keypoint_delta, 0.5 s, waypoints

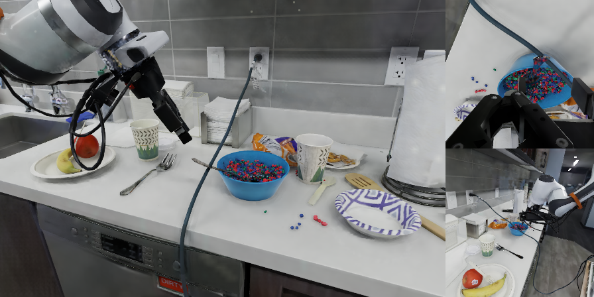R -85 206 559, 48 87 9, -20 0 98, 55. Camera 371, -1 40 92, 100 2 0

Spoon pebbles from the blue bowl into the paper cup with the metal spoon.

done
